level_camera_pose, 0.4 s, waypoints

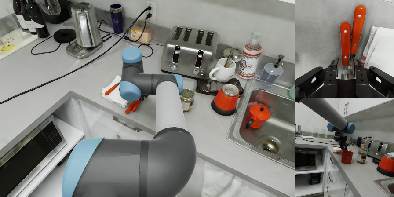R -37 724 685, 7 98 19, -94 0 33, 26. Camera 754, 1 73 68, 100 -1 0
R491681421507598519406500533026

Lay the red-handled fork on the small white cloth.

R491681421507598519406500533000
